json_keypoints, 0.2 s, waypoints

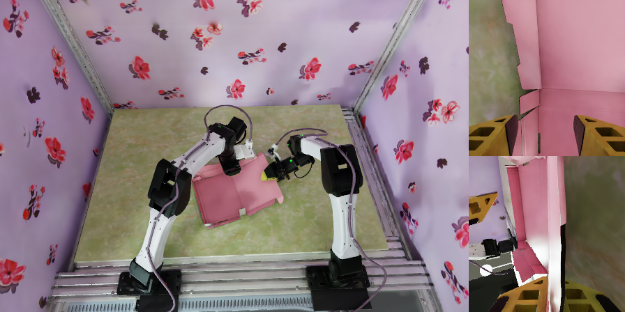R 355 -92 53, -27 86 -43, 13 -41 -90, 2. L 401 32 80, 14 -13 -98, -95 -30 -9, 45. Camera -150 43 986, 55 -2 -84, -3 -100 1
{"right": {"points": [387.5, -195.7, 104.6, 353.9, -87.9, 62.7, 356.8, -96.8, 43.1]}, "left": {"points": [384.9, 48.1, 198.0, 370.3, 22.5, 77.1, 432.5, 42.0, 83.2]}}

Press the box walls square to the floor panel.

{"right": {"points": [387.7, -195.6, 104.8, 354.0, -88.2, 61.9, 356.7, -96.4, 43.9]}, "left": {"points": [396.4, 53.4, 195.5, 386.1, 31.9, 73.4, 448.3, 51.8, 82.4]}}
